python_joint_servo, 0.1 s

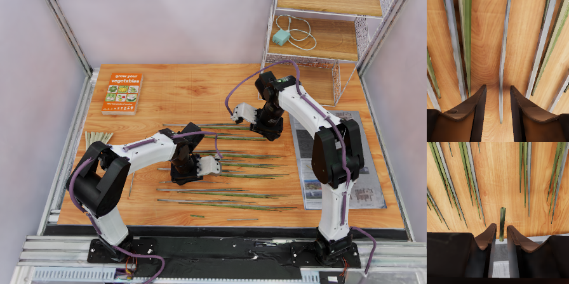R joints 22 118 100 -69 -9 -60, 370 -161 81, 1 17 -99, 99 -13 -2, 12. L joints -36 99 59 -45 8 52, 236 137 15, -2 -17 -98, -100 -4 2, 23. Camera -168 8 960, 50 2 -86, 2 -100 -2
right.servo_j([0.383, 2.054, 1.740, -1.208, -0.162, -1.041])
right.gripper.move(0.012)
left.servo_j([-0.623, 1.731, 1.025, -0.782, 0.142, 0.899])
left.gripper.move(0.023)

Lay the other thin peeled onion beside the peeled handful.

right.gripper.move(0.008)
left.servo_j([-0.623, 1.735, 1.029, -0.786, 0.142, 0.899])
left.gripper.move(0.024)
